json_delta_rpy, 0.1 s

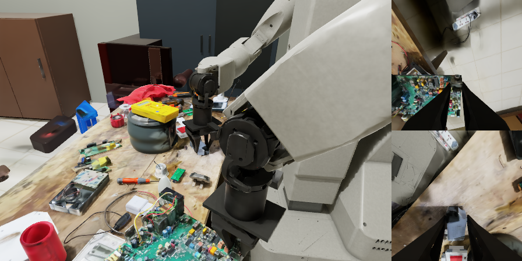R 389 115 17, 0 4 -100, 80 60 2, 42. L 287 507 88, 0 1 -100, -87 50 1, 22. Camera 323 773 451, 11 -86 -49, -99 -13 0

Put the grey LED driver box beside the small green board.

{"right": {"position": {"x": 0.8, "y": -0.2, "z": 0.7}, "rotation": {"roll": -0.1, "pitch": -0.3, "yaw": 0.1}, "grip": 0.34}, "left": {"grip": 0.00}}
